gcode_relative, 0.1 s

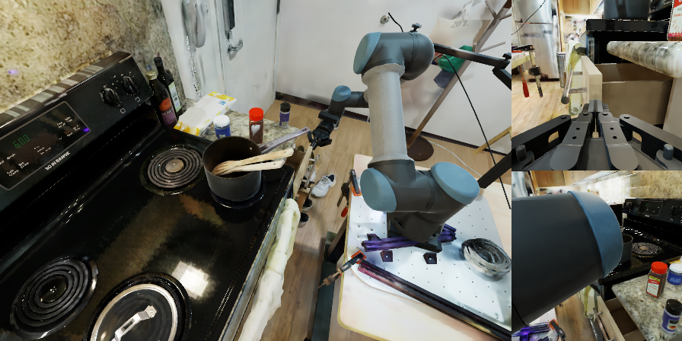R 396 -278 84, 15 98 -9, 99 -15 1, 1. Camera 315 551 845, 26 -59 -76, -91 -41 0

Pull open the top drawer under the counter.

G91 G1 X10.1 Y-0.6 Z0.4 A-0.8 B0.1 C1.5 S0.0
